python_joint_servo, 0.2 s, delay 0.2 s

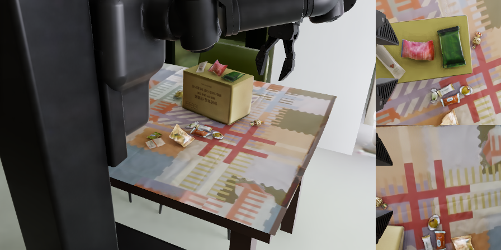R joints -108 -56 120 -73 -25 -68 94, 397 -300 217, -25 10 -96, 14 99 7, 63. L joints -104 7 -95 -61 21 34 -94, 497 -34 275, -18 -11 -98, -92 38 13, 47. Camera -726 -599 656, 77 41 -48, 47 -88 0
right.servo_j([-1.891, -0.973, 2.102, -1.281, -0.444, -1.181, 1.636])
right.gripper.move(0.063)
left.servo_j([-1.811, 0.117, -1.656, -1.063, 0.369, 0.593, -1.637])
left.gripper.move(0.047)

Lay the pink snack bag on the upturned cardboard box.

finish()
